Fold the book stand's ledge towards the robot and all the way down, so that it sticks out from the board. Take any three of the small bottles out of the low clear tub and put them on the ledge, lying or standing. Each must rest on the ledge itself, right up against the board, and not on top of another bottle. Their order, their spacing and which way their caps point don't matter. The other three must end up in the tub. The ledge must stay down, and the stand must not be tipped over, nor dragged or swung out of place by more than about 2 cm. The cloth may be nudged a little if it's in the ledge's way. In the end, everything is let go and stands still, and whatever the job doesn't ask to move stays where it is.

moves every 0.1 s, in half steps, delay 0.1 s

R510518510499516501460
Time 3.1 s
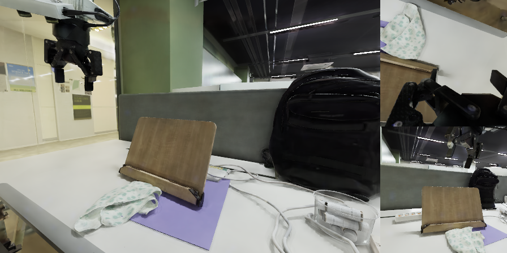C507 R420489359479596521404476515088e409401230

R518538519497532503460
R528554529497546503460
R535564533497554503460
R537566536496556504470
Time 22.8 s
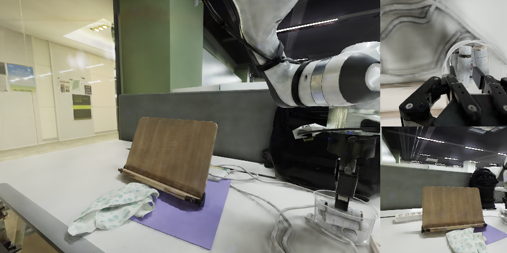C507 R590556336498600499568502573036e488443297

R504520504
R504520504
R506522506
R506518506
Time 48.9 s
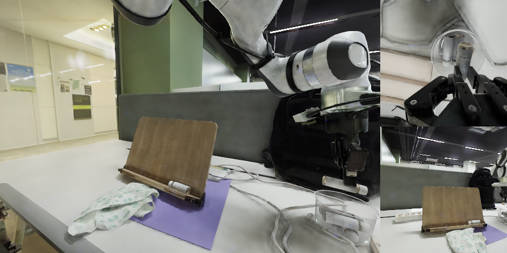C507 R597544340505599487547510588020e486447306

R494504497
R499508499
R503506500
R504502502
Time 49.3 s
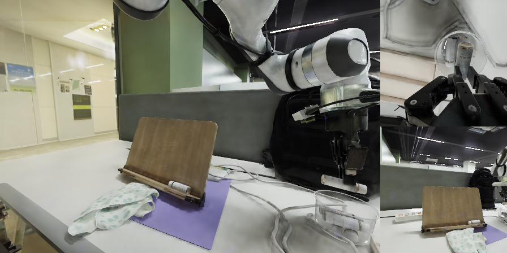C507 R596543340504599486547511588020e485445306

R506502503
R506502503
R506502503
R506502503
R506500503
R506500503
R476502504501500499490
R445504506503500497490
R418504506504502496490
R422498502504502496490
R408490499504506496490
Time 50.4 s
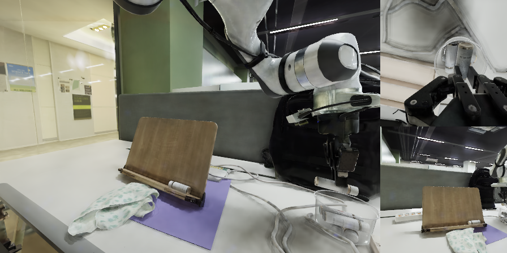C507 R591545341505599486545510589020e483442307

R398486495507506496490
R386488493509506495490
R404490492507506496490
R398490492507506496490
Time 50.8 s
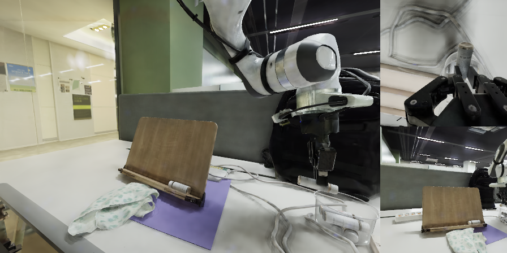C507 R581545343506599488546508588020e476432307

R394490493509508495490
R384492494509508495490
R405490493509506495490
R401488495509506495490
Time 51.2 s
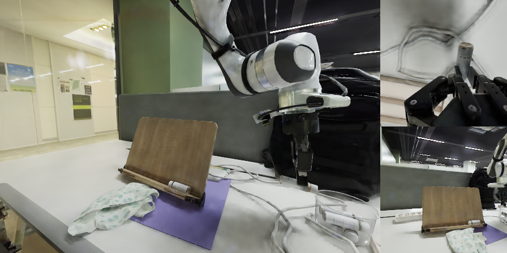C507 R569546343506599490547506588020e470423307

R398488495509506495490
R387490494509508495490
R407490495507506493490
R402490496507506493490
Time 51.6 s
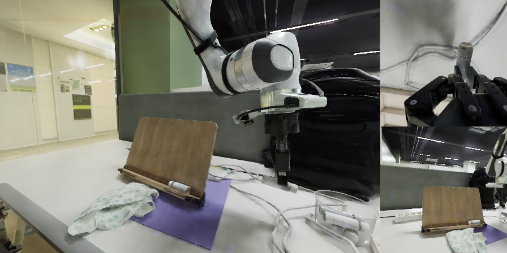C507 R557546344507599492548504588020e463416306

R401488498507506493490
R391490499509506492490
R411488496507506493490
R408488499507504493490
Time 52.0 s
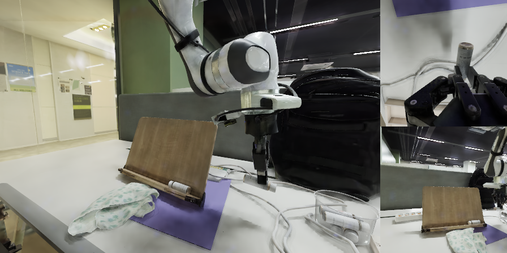C507 R545546345508599494549501587020e457411304

R405488499507504493490
R395488503509506492490
R415488501507504493490
R411488505507504493490
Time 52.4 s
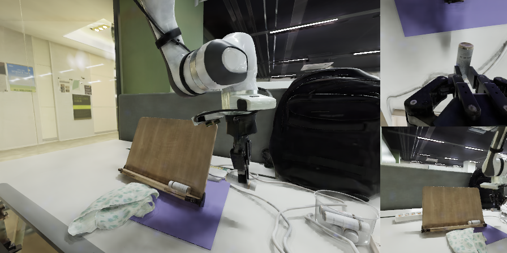C507 R534547347509599496550499586019e451407303

R411488508507504493490
R401490512509506492490
R419490508507504493490
R415490512507504493490
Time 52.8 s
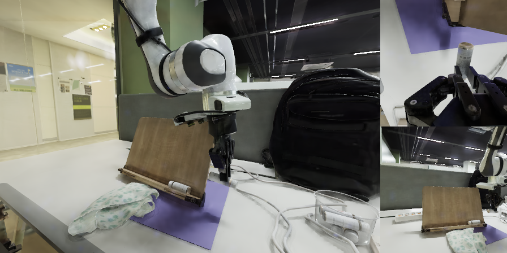C507 R523547350511599497551497586019e446404302

R413490516510504493490
R406492523510506493490
R423492515509504495490
R422492519509504495490
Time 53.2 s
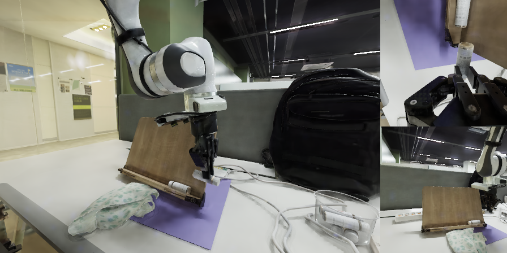C507 R512547354512599499552494585019e442402301

R422490522510504493490
R413492530510506493490
R427492522509504495490
R426492526509504495490
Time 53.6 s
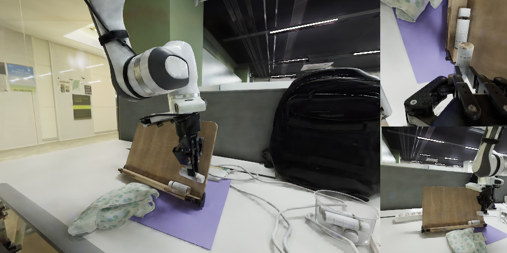C507 R502548360514599501553492585019e438401301

R426492529509504495490
R416494536511504495490
R431494527510504496490
R427494528510504496490
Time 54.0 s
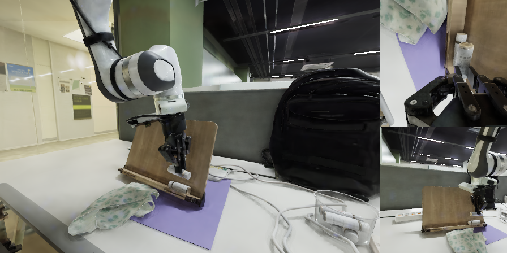C507 R492548366515599502553490584019e434400303

R427494531510504496490
R420494538510504496490
R434494527510504496490
R434504530511504497490
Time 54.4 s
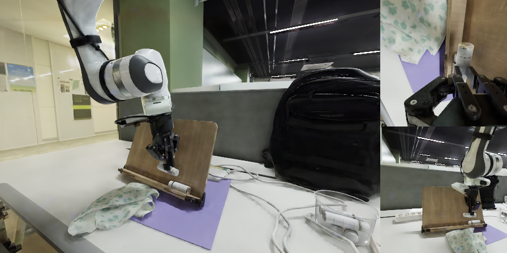C507 R482549372517599504554488584019e431400304

R437514530511504497490
R438522531510504499490
R453520520509504497490
R474532511506504497490
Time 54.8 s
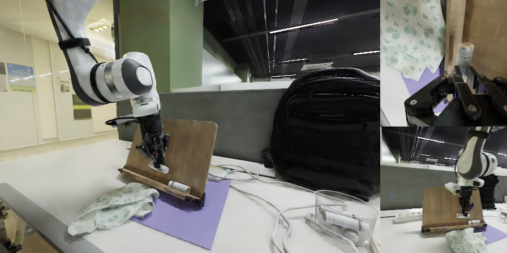C507 R473550377518598506554485583019e428401306

R491536505506502497490
R501540504506502497490
R504538507506502500490
R503534509506502500490
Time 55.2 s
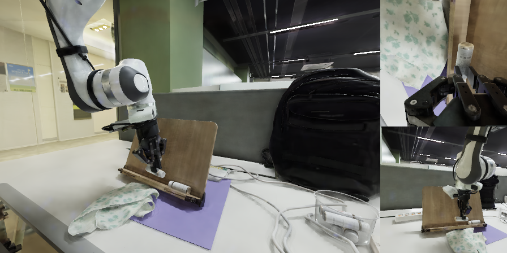C507 R472554378518598506554485583019e427403310

R501526510506502500490
R498522510506502500490
R498522510507502502490
R497522508507504502490
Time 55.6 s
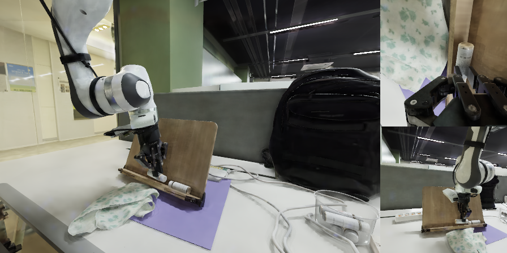C507 R473558378519598506554485583019e428405314

R497522508507504502490
R494518508507504502490
R491512508507504502490
R491508508507504502490
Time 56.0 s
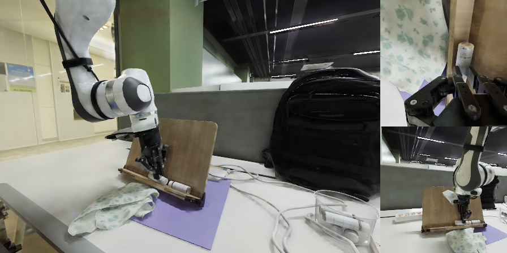C507 R474560378519598506554485583019e428407316

R491504508507504502490
R490504507507504502490
R490504507507504502490
R490504504506502503490
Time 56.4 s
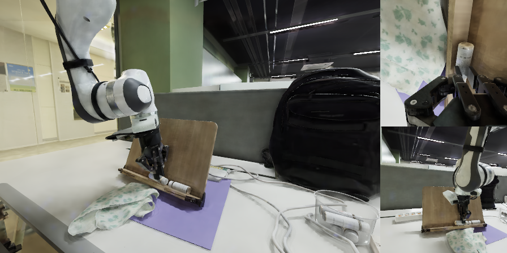C507 R474560379520598506554484582019e429407316

R492504500
R494502497
R497500494
R497498494
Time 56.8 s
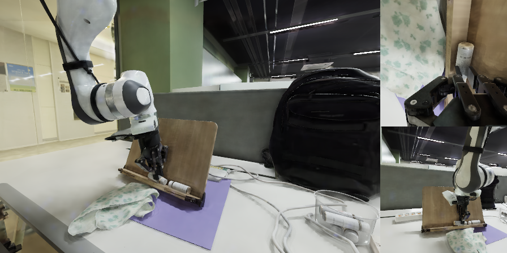C507 R473561380519598508555483582019e429408317

R497498497
R497498497
R497498497
R497498497
R499498496
R499498496
R499498496
R499498496500500500514
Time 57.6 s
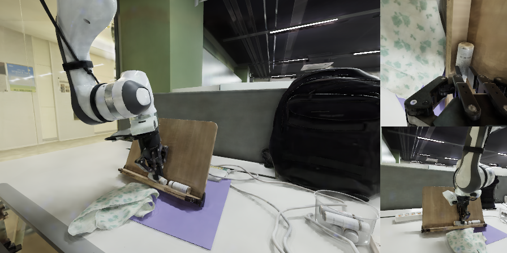C507 R473561380519598509555482581019e429408317

R499496496500500500514
R499498496500500500514
R500496500500500500507
R501494504
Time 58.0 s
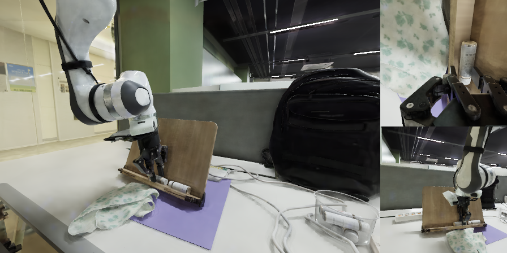C507 R472562379518598508556483581033e429407316

R503494506
R501496504
hold
hold
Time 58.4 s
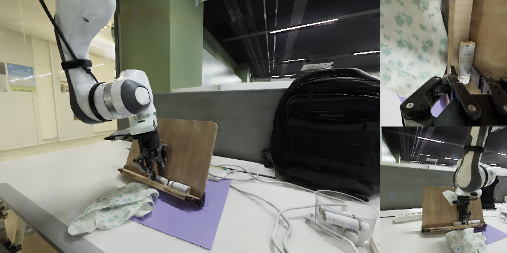C507 R472561379518598509556483581033e429407316

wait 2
R496464496
R492428491
R515422472497498500494
R537426451497498503494
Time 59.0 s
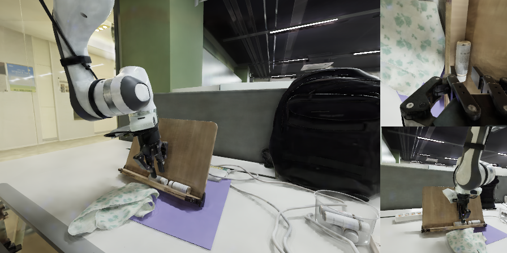C507 R472557380518598509555482581033e429405313

R552444439497498503495
R567466431
R574480430496500504500
R577490433496500504500
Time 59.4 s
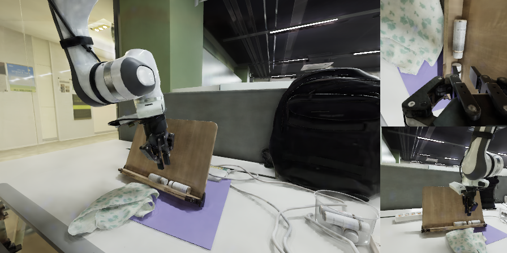C507 R480549373518598510555482582027e430400304

R552494453
R549494456
R551494457496498504500
R561492451496498504500
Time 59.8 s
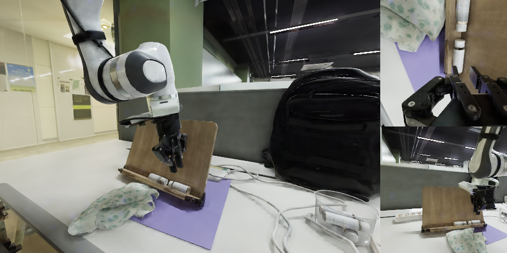C507 R491548365517598509555483582027e433399301

R548494460496498504500
R555492462
R560492465497498506500
R573492461497498506500
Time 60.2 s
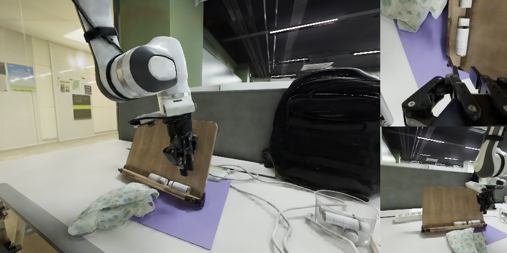C507 R499547358516598508554484583027e436399298

R559494475497498506500
R566496476496500504500
R570498478497498506500
R581500475496498507500
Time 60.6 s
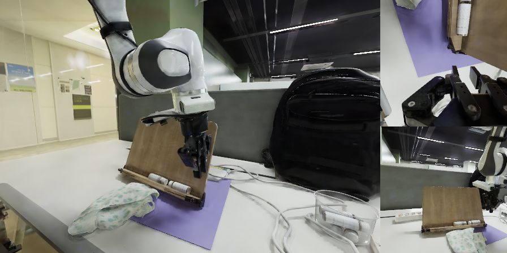C507 R509545352515599508554485583027e439399297

R567506483496498504500
R574510485496500504500
R578514486494500506500
R591516485496498507500
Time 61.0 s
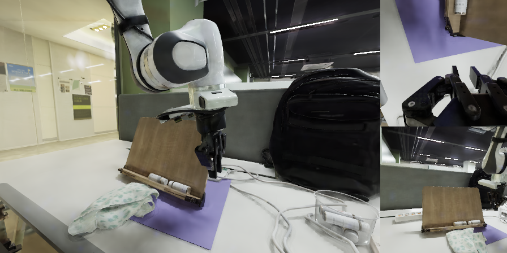C507 R518543348513599508553486583027e442400296

R575516489494498506500
R581518492494498506500
R585518494496500507500
R596518494496500507500
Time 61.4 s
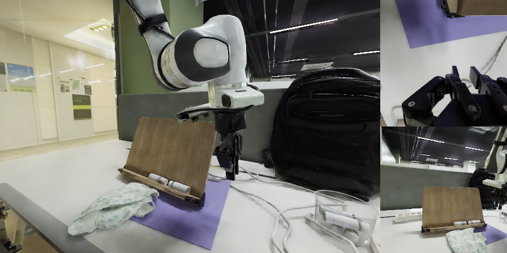C507 R529543345512599507553487584027e446402297

R579518496497500506500
R584520498496498507500
R588520499496498507500
R599520500496498507500
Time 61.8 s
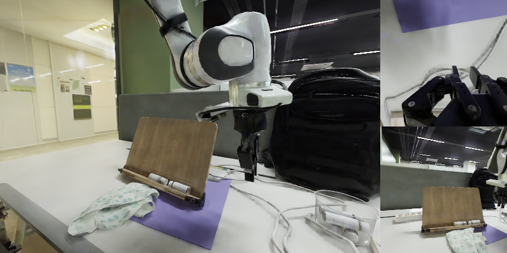C507 R540542343510599507553489584027e452405298

R579520502497500506500
R585522502496500507500
R589524504496498507500
R602522502496498507500
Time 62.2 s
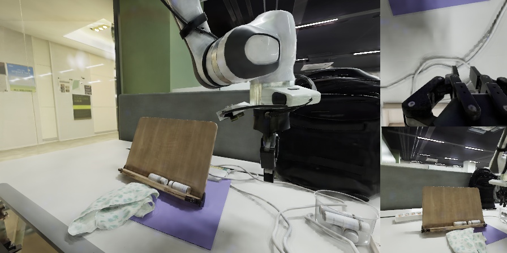C507 R551542342509599506552490585027e457409300

R583522503497498506500
R586524501497500506500
R590526502496500507500
R602524502496498507500
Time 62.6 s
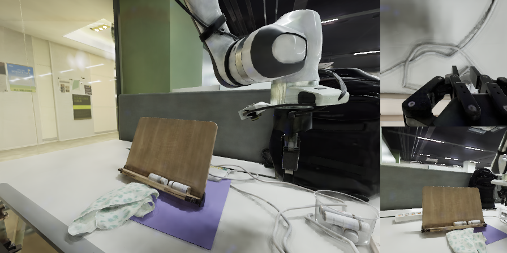C507 R562542341508600506552491585027e464414301

R583524503497498506500
R588526502497500506500
R592526501497500506500
R598524501496498507500
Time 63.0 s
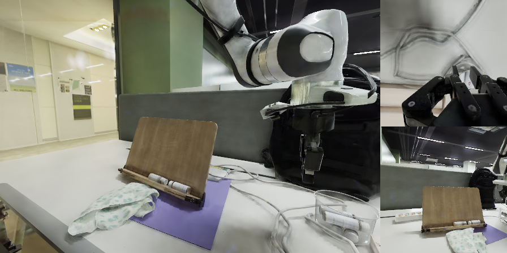C507 R573542340506600505551493586027e470420302

R585524502497498506500
R578526503497500506500
R568528504497500506500
R562526504
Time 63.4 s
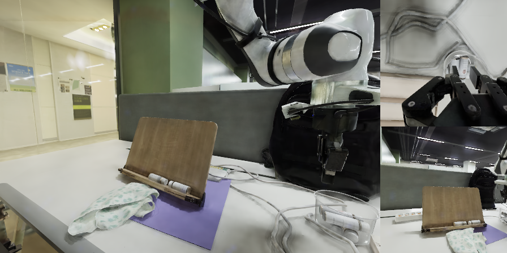C507 R583542339505600504551494586027e476427303

R556526504
R549524503
R541524502
R537524501
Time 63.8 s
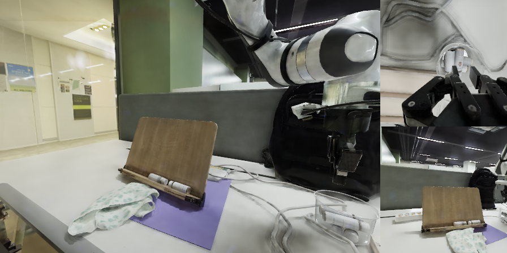C507 R590542340504600504550495586027e480433303

R532522502
R531522501498500504500
R530522499
R524522499
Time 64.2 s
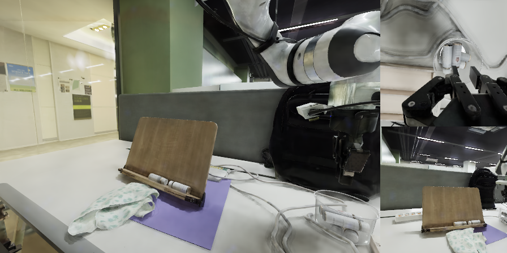C507 R593542340504600504550495586027e482437303

R518522499
R513524502
R510522502
R510518502
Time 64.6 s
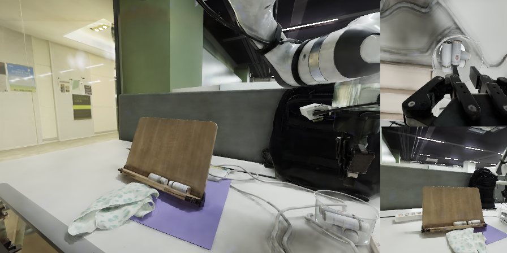C507 R595543339503600504550495586027e484439303

R510508502
R508500503
R504494502
R501492501
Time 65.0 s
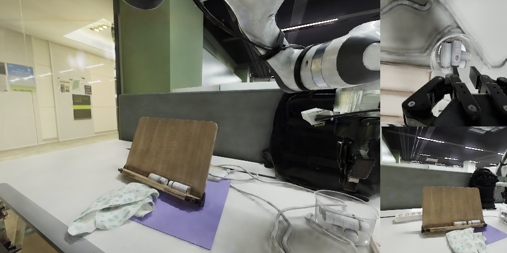C507 R596546340502600504550496586027e485442303

R499496499
R497498497
R496500496
R496500496
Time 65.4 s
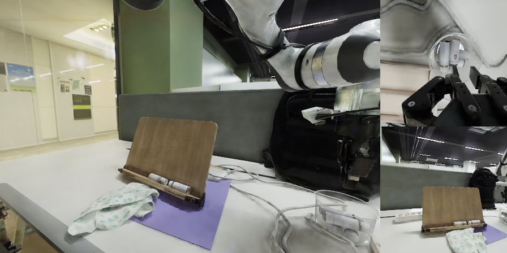C507 R596545340502600504550496586027e485443303

R496500496
R494500497
R494500497
R494500497
R496500498
R496500498
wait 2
R499496499
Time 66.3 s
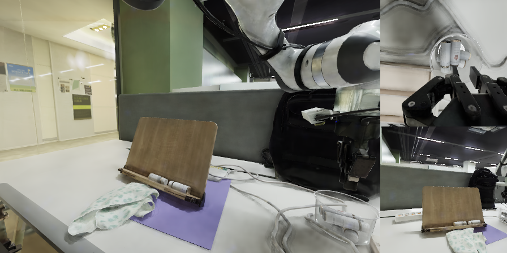C507 R596545340502600503551496586027e485443303

R499496499
R500496500
R497526503
R497554506500504500500
R497568508
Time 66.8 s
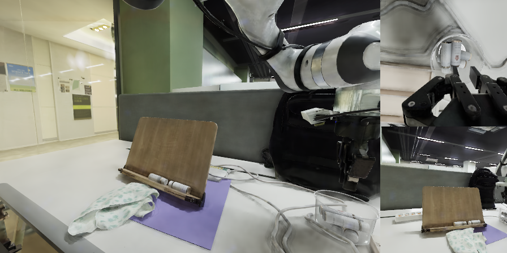C507 R595546340501600503551497586027e485443303

R505576509
R513574507
R515566507
R518556508
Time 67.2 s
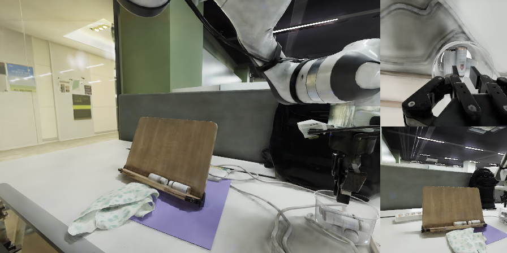C507 R593555340500600502552498586027e486446304

R520546509
R521534510
R522530512
R525528512
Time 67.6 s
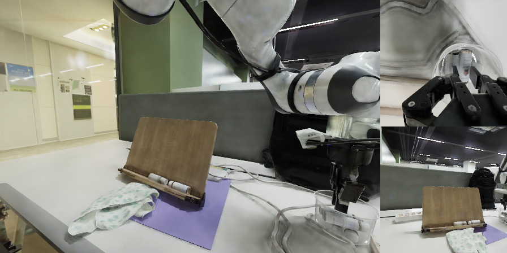C507 R592560339500600502552499586027e487448304

R525526512
R527526513
R526526516
R528528518
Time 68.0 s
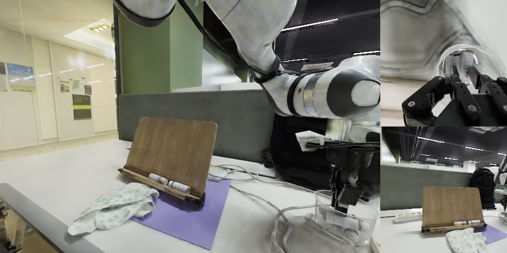C507 R592562339500600502552499586027e487449304

R528528518
R526528516
R524528513
R522528512
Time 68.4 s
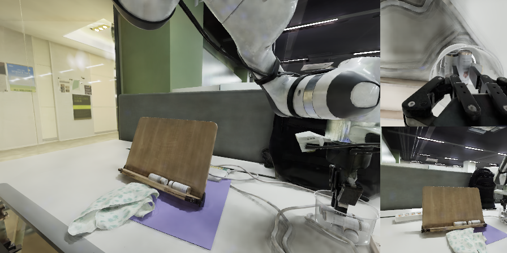C507 R593562340500600502552498585027e487450304

R522528512
R521528510
R521528510
R520528509
